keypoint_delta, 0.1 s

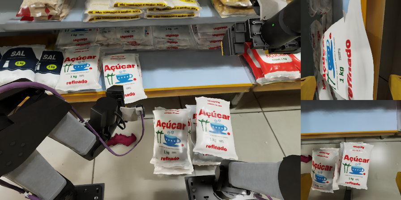R 242 294 338, -4 89 46, 100 1 6, 93. L -100 554 360, 20 40 90, 7 91 -42, 79. Camera 603, 1 84 54, 100 -1 0

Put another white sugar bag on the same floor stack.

R500500500 L500500500500504498500496502
